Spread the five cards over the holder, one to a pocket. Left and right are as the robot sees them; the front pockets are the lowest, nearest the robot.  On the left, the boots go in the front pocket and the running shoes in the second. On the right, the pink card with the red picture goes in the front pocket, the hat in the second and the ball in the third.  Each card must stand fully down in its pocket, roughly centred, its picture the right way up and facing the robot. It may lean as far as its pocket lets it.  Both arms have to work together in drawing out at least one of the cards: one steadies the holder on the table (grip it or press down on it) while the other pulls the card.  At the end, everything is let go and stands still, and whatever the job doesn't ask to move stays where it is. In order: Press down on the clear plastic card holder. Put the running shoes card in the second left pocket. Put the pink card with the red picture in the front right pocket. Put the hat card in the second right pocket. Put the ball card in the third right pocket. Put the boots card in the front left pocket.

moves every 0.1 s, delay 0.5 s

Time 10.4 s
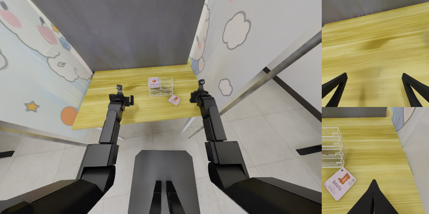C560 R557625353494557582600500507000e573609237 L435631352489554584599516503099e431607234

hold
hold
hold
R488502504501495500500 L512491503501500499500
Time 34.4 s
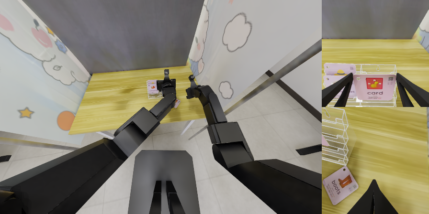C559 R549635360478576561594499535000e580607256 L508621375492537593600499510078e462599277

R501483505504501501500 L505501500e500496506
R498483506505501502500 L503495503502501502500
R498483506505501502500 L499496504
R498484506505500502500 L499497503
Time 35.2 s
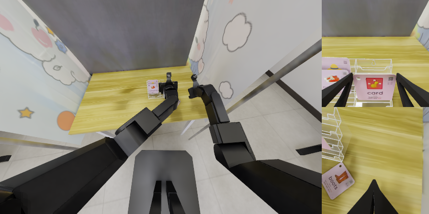C559 R552634359481579558594499533000e581606256 L511624374492536593600499509078e464599278

R499498501
R499498501
R499498501
hold
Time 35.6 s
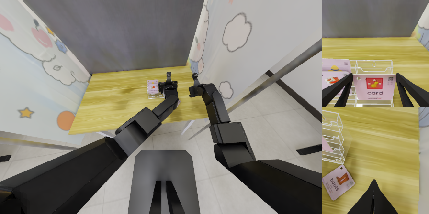C559 R553631360480577561595499533000e581606256 L511623374491536593600499510078e464598279

R499499501
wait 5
L500506499
L499511499
L498518496
L499522493
L500517494
L502519491497500499500e499501499
L502519491497500499500e499501499
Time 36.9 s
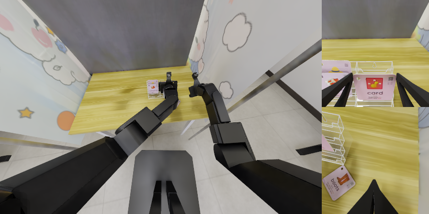C559 R552631360480577561595499532000e581606256 L510624375491533594600501509078e464598279

L502515494
L498513495
L498513495
L498513495
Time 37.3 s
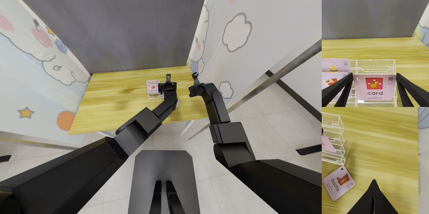C559 R552631360480577561595499532000e581606256 L510628374490534593599499511078e464598279

L498516494
L498516493
L500514492497499498500e498500500
L501511492498499498500e498500500
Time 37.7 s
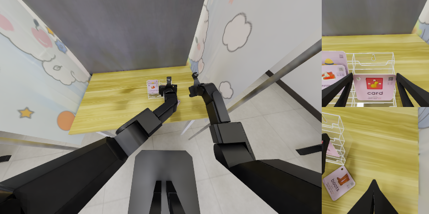C559 R552631360480577561595499532000e581606256 L511630374492533594600501508078e464598279

L502503496
L499503498
L498504499
L498504499
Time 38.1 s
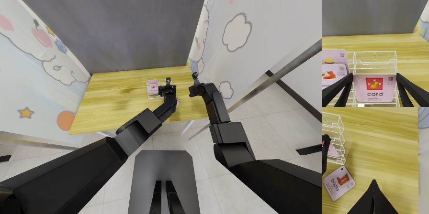C559 R552631360480577561595499532000e581606256 L510634373490535593599499511078e465598279

L498503498
L499502498
hold
L499501500499500500514
L499501500499500500511
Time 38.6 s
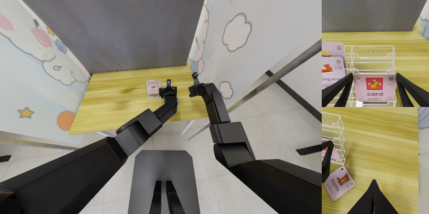C559 R552631360480577561595499532000e581606256 L511635372491535593600500509078e465598279

L499500500500500500507
hold
hold
hold
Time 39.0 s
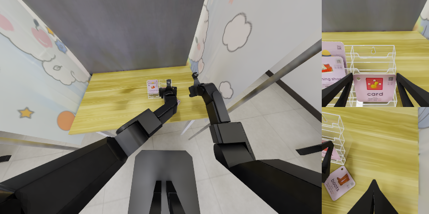C559 R552631360480577561595499532000e581606256 L511635372491535593600500509082e465598279

L499493490
L498486481
L488483488499502499509
L479486500497502498509
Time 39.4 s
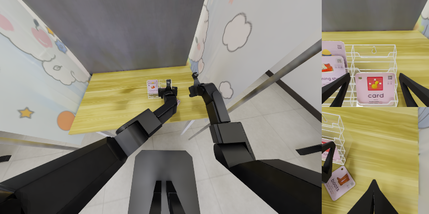C559 R552631360480577561595499532000e581606256 L511635372491535593600500509088e464598278

L471483510499500499506
L470482512499500499500
L473478514499501498500
L473478515499500498500
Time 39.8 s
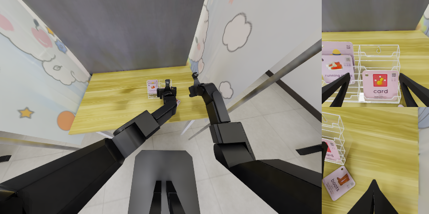C559 R552631360480577561595499532000e581606256 L508633368490539592599501510091e459599277

L480483511
L486486510500500499500
L489490509498501498500
L486488511
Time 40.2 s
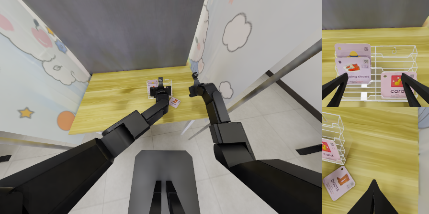C559 R552631360480577561595499532000e581606256 L496630370491544590600501509096e449599278

L485488511
L494494510
L500497509
L500498511
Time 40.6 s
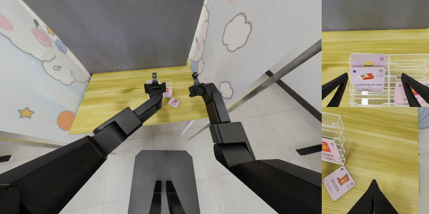C559 R552631360480577561595499532000e581606256 L489627373491547588600501509096e442596280

L499500511
L499501510
L502501509
L504499507
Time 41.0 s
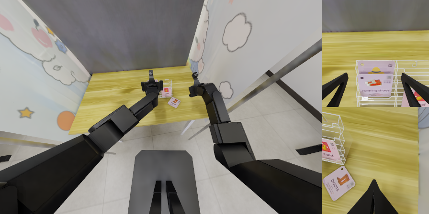C559 R552631360480577561595499532000e581606256 L485626376492546588600501509096e439595281

L505497505
L505496504
L506495504
L506496503
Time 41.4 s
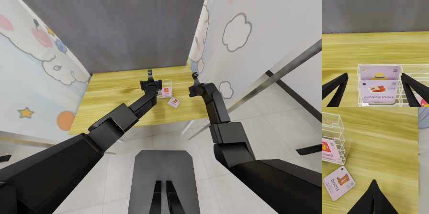C559 R552631360480577561595499532000e581606256 L482627379491546588600501510096e439594282

L506496503
L504497502
L502498501
hold
hold
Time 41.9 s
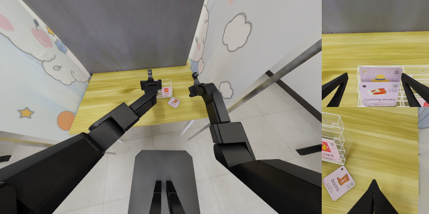C559 R552631360480577561595499532000e581606256 L483627379491546588600501510096e439594282

L501501501
L502501503
L502501503
L503501503
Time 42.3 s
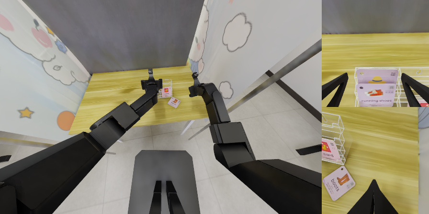C559 R552631360480577561595499532000e581606256 L484627380491546588600500510096e440594283

L502501503
L501502503
L501501502
hold
hold
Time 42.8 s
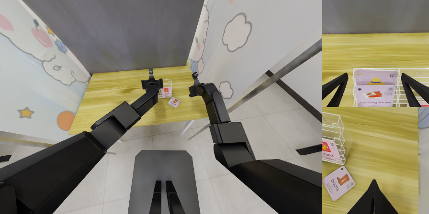C559 R552631360480577561595499532000e581606256 L484627381491546588600500510096e441593283

hold
hold
L500500500499500500495
L500500500499500500495
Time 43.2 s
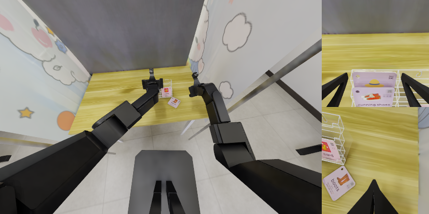C559 R552631360480577561595499532000e581606256 L485627382491546588600500510096e442593284

L500499500500500500495
L500500500500500500495
L500500500500500500495
L500500499499500500495
L500500499500500500495
L500499500500500500495
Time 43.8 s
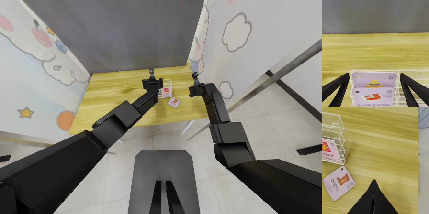C559 R552631360480577561595499532000e581606256 L485627382491546588600500510091e442593284

L500500500500500500495
L500500500500500500495
L500499500500500500495
L500499500500500500495
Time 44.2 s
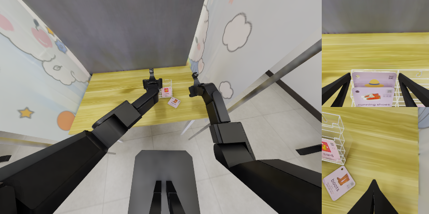C559 R552631360480577561595499532000e581606256 L485627382491547588600500510083e442593284

L500500500500500500495
L500500500500500500495
L500492502502500501508
L500485503505500501500
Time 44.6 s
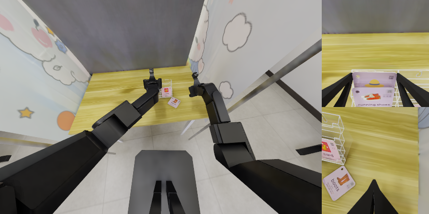C559 R552631360480577561595499532000e581606256 L485627382491546588600500510078e442593284

L499474508505500501500
L500466512504501500500
L503460514505501500500
L502462513505500501500
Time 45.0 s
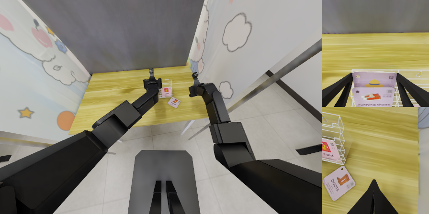C559 R552631360480577561595499532000e581606256 L484627382490546588599500511078e442593285

L516481505503500501500
L530493498503501502500
L540502494
L541505494501502500500
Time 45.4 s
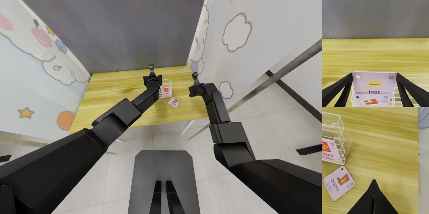C559 R552631360480577561595499532000e581606256 L486619385491543590599499510078e443591286

L530504496
L522505496
L520503497501500502500
L512501499
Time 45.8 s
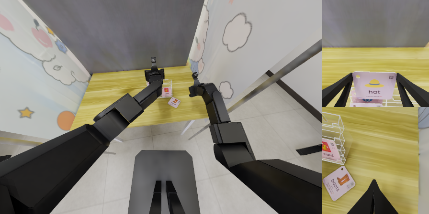C559 R552631360480577561595499532000e581606256 L494611386491539592599500510078e447589290

L508506498
L504508498
L505511496
L506511494
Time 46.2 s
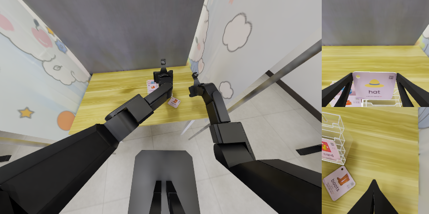C559 R552631360480577561595499532000e581606256 L505611384491537592599499510078e456589290

L505511494
L504514494500500500500
L504517493
L504517492
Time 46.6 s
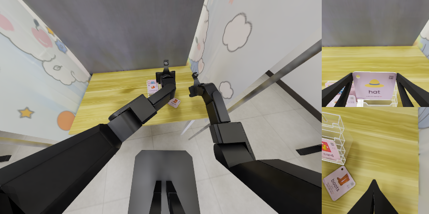C559 R552631360480577561595499532000e581606256 L507612384490536593599500510078e459589290

L502513494e501500500
L500509495e499499501
L500504498
L498501500
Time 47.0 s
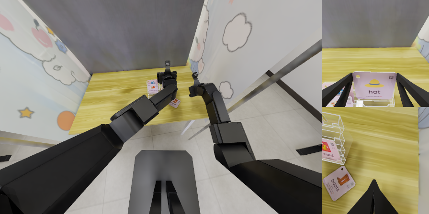C559 R552631360480577561595499532000e581606256 L509612384491533594600500510078e461589290

L498501500
L498501500
L498501500
L498502500
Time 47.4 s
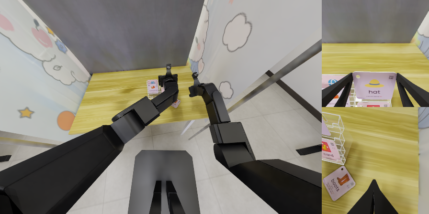C559 R552631360480577561595499532000e581606256 L511616382491536593599499510078e462590289

L498502500
L498502500
L498502500
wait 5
L500501501
L499501503
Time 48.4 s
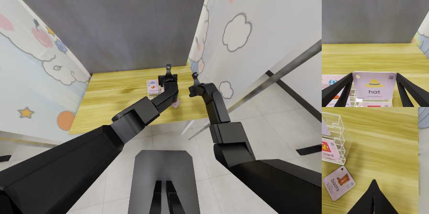C559 R552631360480577561595499532000e581606256 L510616382491536593599499510078e462590289

L498502504
L499501505
L500499504
L501497503
L502495503
L502494502
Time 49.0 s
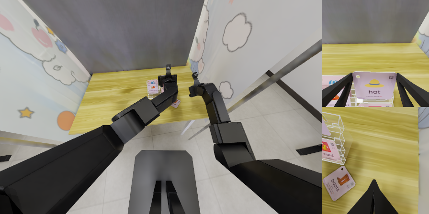C559 R552631360480577561595499532000e581606256 L510617382491535593600501509078e462590289

L502495502
L502497501
hold
hold
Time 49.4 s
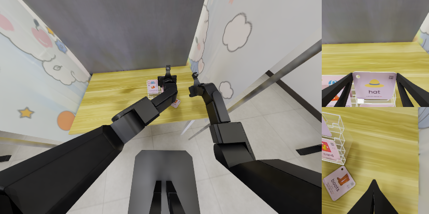C559 R552631360480577561595499532000e581606256 L509618383491536593600501510078e461590289

hold
hold
L501500499
L502500498
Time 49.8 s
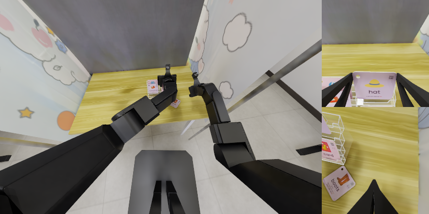C559 R552631360480577561595499532000e581606256 L509617384490535593599501510078e461589290

L503500497
L503501497
L503501497
L503501497
L504501497
L503501497
L503501497
L503501497
L502501498
L502501499
L502501499
L502501499
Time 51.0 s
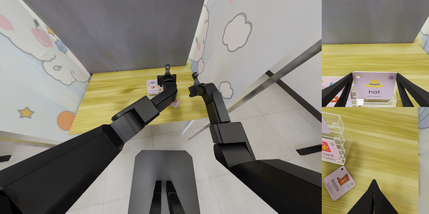C559 R552631360480577561595499532000e581606256 L509617383490535593599501511078e461589290

L501501499
hold
hold
hold
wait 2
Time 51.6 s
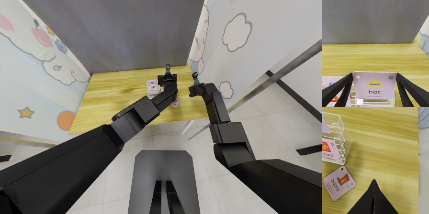C559 R552631360480577561595499532000e581606256 L509617383490535593599500510078e462589290

L500503499
L500505499
L500508497
L501511496
L500514495
L499515495
L498518494
L498520493
L498517494e500500500
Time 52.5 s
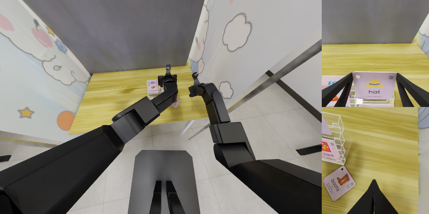C559 R552631360480577561595499532000e581606256 L510618382491534594600500510078e462590289

L497515495e500499501
L498508499
L496509499
L494511499
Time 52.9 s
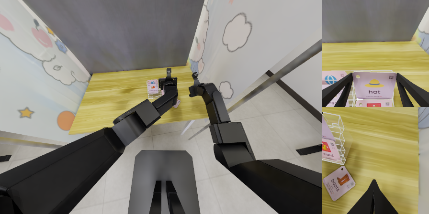C559 R552631360480577561595499532000e581606256 L511623380491533594600500509078e463592287

L495512497
L496511498
L497511499
L498511499
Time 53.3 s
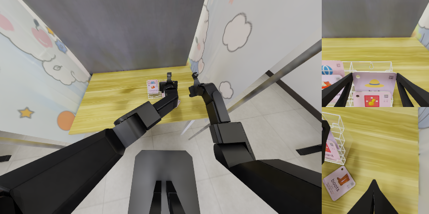C559 R552631360480577561595499532000e581606256 L512627378492534594600500509078e463593286

L497508499
L497506499e499497504
L497503500e499497504
L497500502
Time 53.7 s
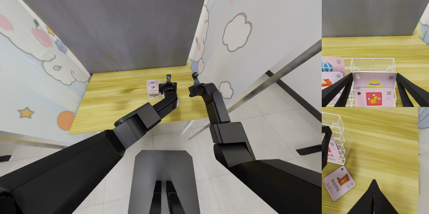C559 R552631360480577561595499532000e581606256 L511630377492534594600500509078e464593285

L497500503
L496500503
L496500502
L497501501
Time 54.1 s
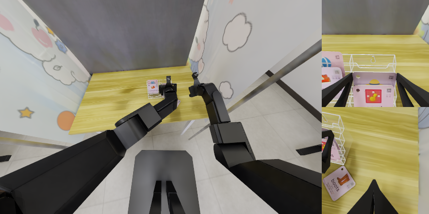C559 R552631360480577561595499532000e581606256 L512632377491535593600499510078e464593285

L497501502
L497501501
L497501501
L497501501
L497501501
L497501501
L498501500
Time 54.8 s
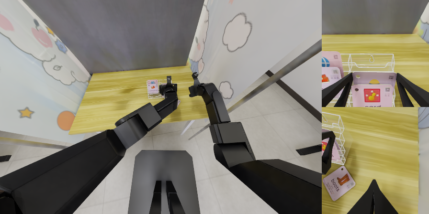C559 R552631360480577561595499532000e581606256 L512632377491535593600499509078e464593285

L498501500
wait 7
L500500499500500500514
L500500500500500500511
L502498500500500500507
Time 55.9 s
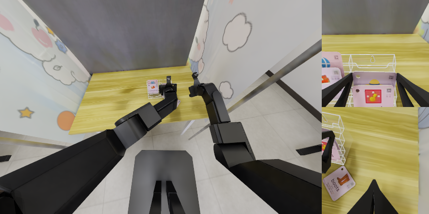C559 R552631360480577561595499532000e581606256 L511632377491535593600500509078e464593286

L505497500
L506496500
L505496500
L503490491
L502485482
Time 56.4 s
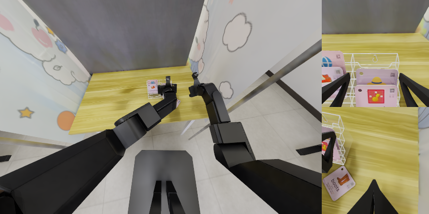C559 R552631360480577561595499532000e581606256 L510633377490536593599501510088e464593286

L491482487500502499509
L474491493497502499509
L467492500499500500506
L467490502499500500500
L472490501498501499500
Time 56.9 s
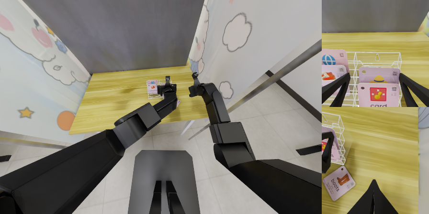C559 R552631360480577561595499532000e581606256 L509630375488536593599501512088e461593285

L474486502499501498500
L479491502
L484493504499500499500
L487493506
